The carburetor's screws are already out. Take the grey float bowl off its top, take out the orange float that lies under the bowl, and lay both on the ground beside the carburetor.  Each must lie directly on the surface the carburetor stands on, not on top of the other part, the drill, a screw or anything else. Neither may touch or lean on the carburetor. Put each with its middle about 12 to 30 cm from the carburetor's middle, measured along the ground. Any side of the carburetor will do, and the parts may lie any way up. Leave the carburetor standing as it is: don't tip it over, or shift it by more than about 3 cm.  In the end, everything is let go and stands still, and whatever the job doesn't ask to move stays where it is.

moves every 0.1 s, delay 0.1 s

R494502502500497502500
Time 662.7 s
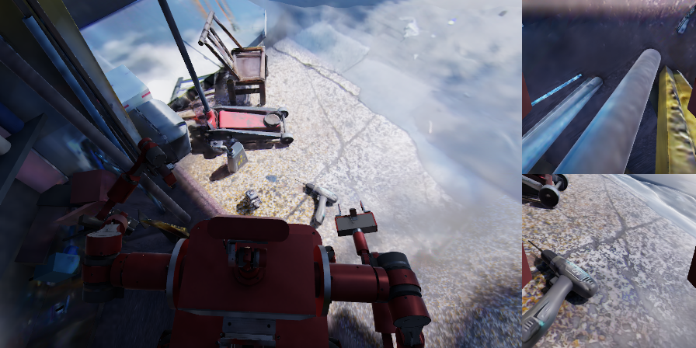C561 R602794377504535593596474506092e616777231 L391793404500600502570502429092e352759348

R485502502500493504500
R472505506499486507500
R461508509498480510500
R452511511495477511500
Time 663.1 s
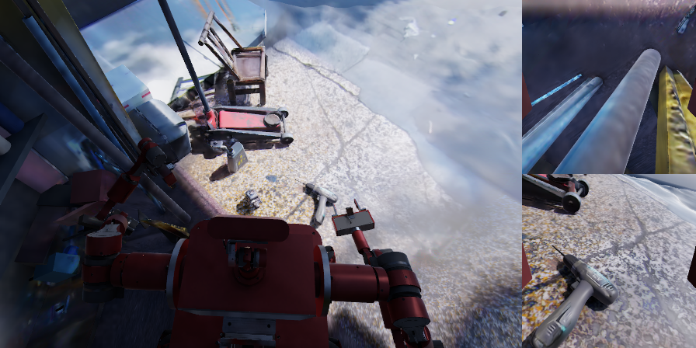C561 R594796380488536593596482520092e629775238 L391793404500600502570502429092e352759348

R446513513492476511500
R442513515490476510500
R441514516488478508500
R439513516486481504500
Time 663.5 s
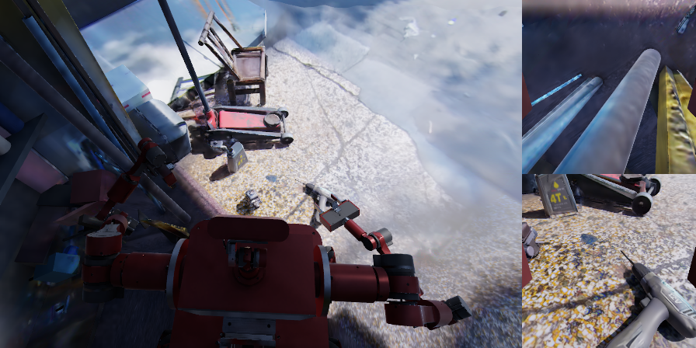C561 R570802387451541577585503552092e651771265 L391793404500600502570502429092e352759348

R438512515485483502500
R435510513484486500500
R435510514483488497500
R434510513483491493500
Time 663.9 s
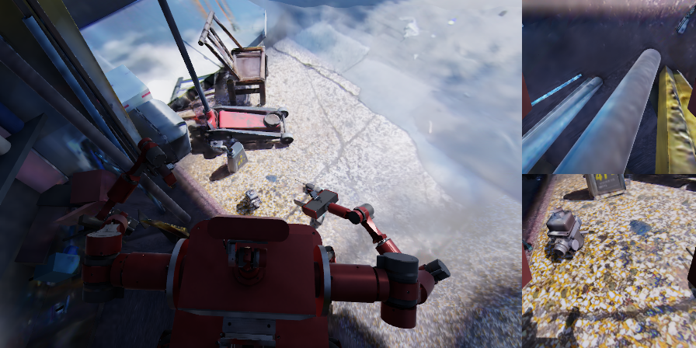C561 R546809394436555553572520566092e644775296 L391793404500600502570502429092e352759348

R435510513482494490500
R434509512483496486500
R435509512484499483500
R436510512486502480500
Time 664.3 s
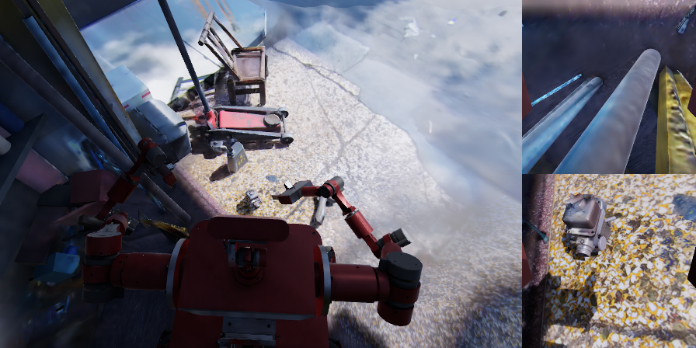C561 R520815401444577530572528563092e617775326 L391793404500600502570502429092e352759348

R437511512486504478500
R445512510488505479500
R452512507491505479500
R468510504495504484500
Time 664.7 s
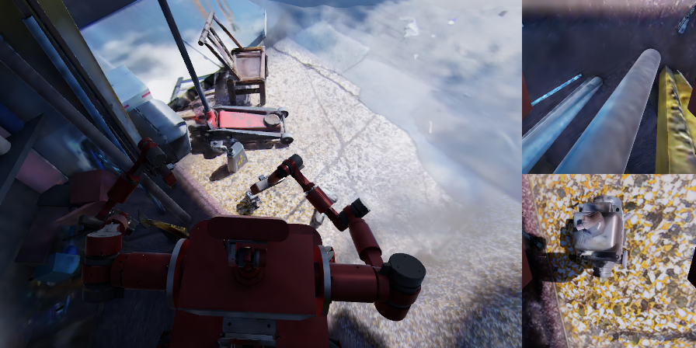C561 R497821408471595515584518551092e581763348 L391793404500600502570502429092e352759348

R478505502497502490500
R491503502499501495500e475492497
R496500499e491501495
R499500498
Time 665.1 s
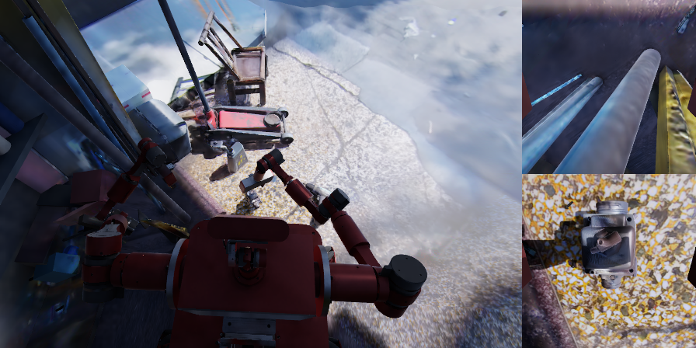C561 R490824409484598511587509548092e562754351 L391793404500600502570502429092e352759348

hold
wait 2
R500507499
R499514499
R498525499
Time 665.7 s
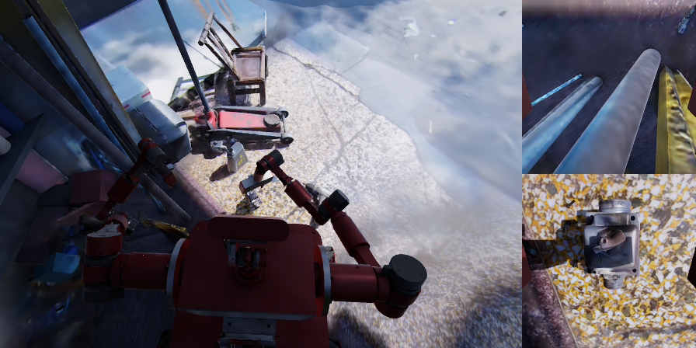C561 R490826409484598511587509548092e561755350 L391793404500600502570502429092e352759348

R497534498499500499500
R498530497e482502489
R497523498e484501490
R498516498499500500500
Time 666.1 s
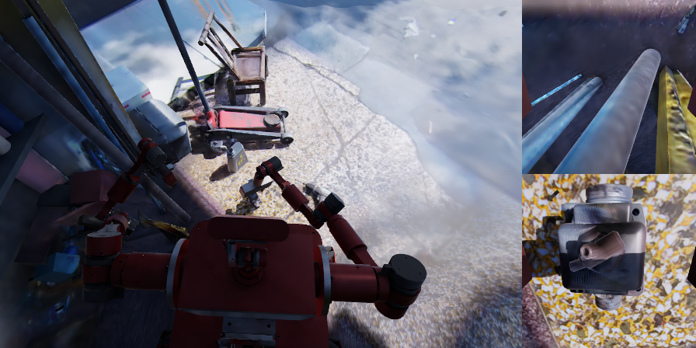C561 R490838409486598510588508548092e557757347 L391793404500600502570502429092e352759348

R499510498
R499504499500500500460
R499502500500500500460
R499500500500500500460
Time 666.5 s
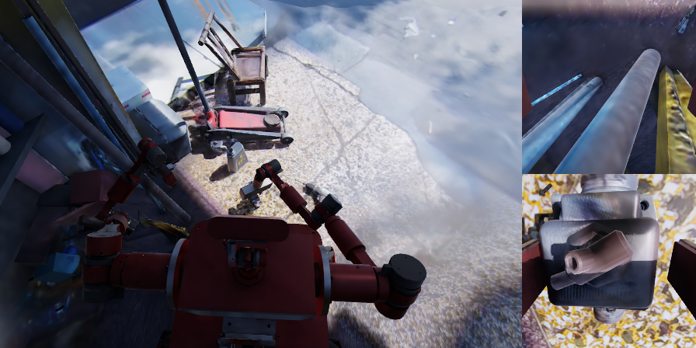C561 R489842408486599510588508547063e555757346 L391793404500600502570502429092e352759348

R499500500500500500460
R499500500500500500460
R500500500500500500460
hold
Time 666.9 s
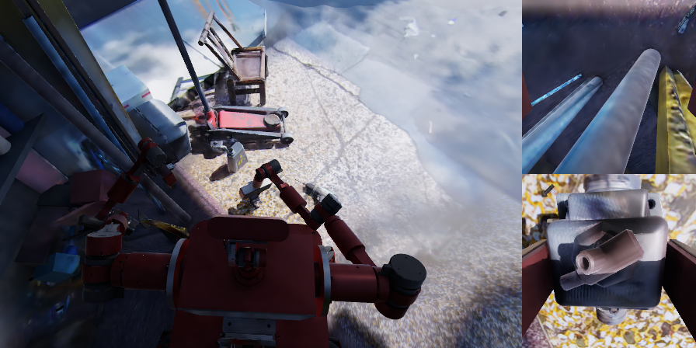C561 R489842408486599509588508547058e555756346 L391793404500600502570502429092e352759348

hold
R500493500
R500486500
R503479501499499500490
R506473503
R525478509497496500490
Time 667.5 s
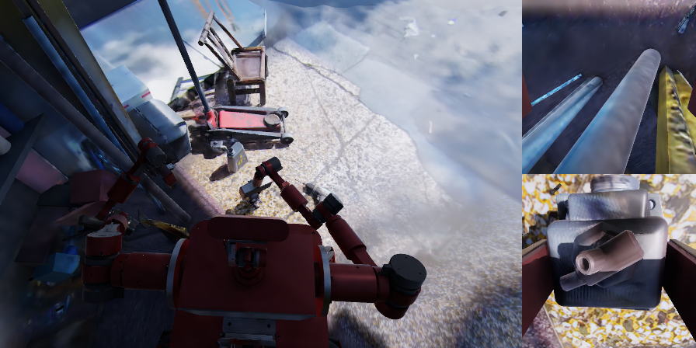C561 R490836408486599508587508548058e557757347 L391793404500600502570502429092e352759348

R543485513495492501490
R554502511496490501490e536513502
R557516506497489501490e536519495
R554531498499489501490
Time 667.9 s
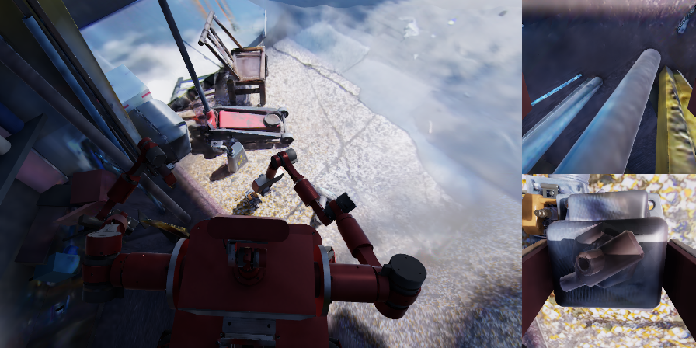C561 R507831412483599502580512559058e569759349 L391793404500600502570502429092e352759348

R549540495501489501490
R537546493502490500490
R528548494503491500490
R517539496503494500490
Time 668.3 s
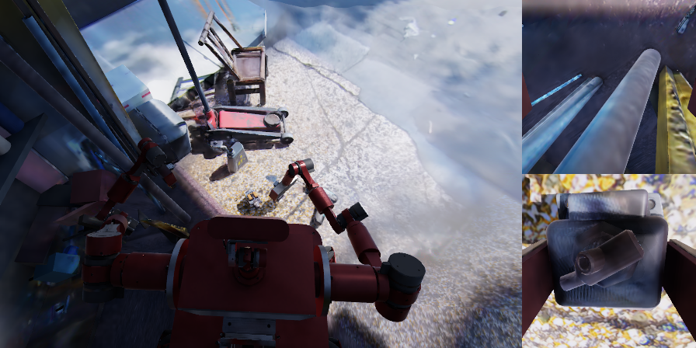C561 R525848409483598501569511572058e581767344 L391793404500600502570502429092e352759348

R509529497503497500490
R503519498
R501513499
R501507500500500500516
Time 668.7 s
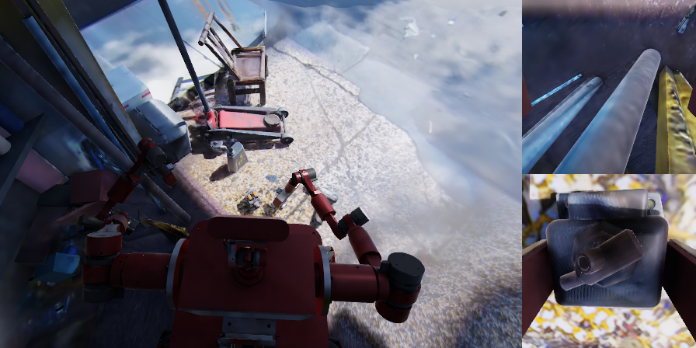C561 R529860408483598503566509575058e583771340 L391793404500600502570502429092e352759348

R500502500500500500516
R500501500500500500509
hold
hold
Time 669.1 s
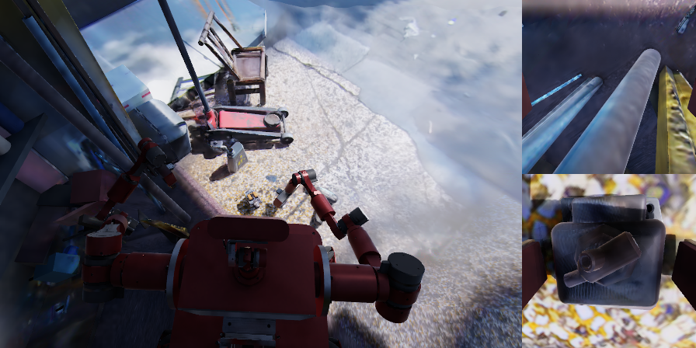C561 R529861408483598503566509575073e583771340 L391793404500600502570502429092e352759348

hold
R500491500
R500483500
R495467502496502499500
R490454503491505498500
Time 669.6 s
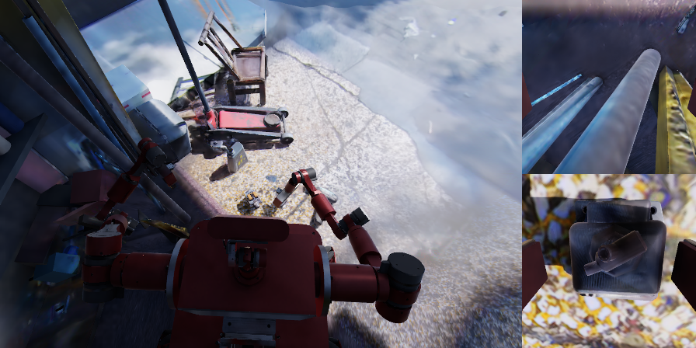C561 R529856407483599502566510574073e582769341 L391793404500600502570502429092e352759348

R472450506493509497500
R459453506496512497500
R448463502500513498500
R442472498503514497500
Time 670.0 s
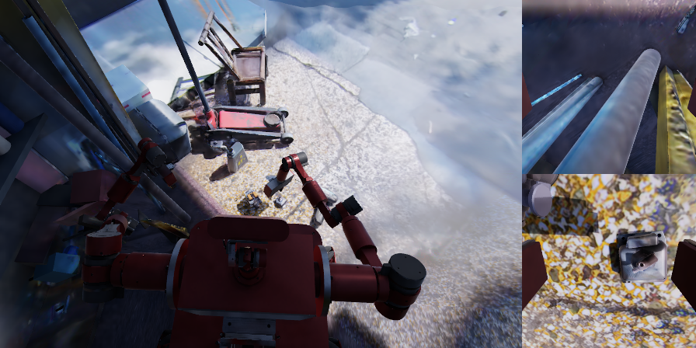C561 R516837410486599496577513563073e572760349 L391793404500600502570502429092e352759348

R442483492507512498500e455493487
R446492489509510499500e460501480
R461500491507507499500
R474502495506503499500
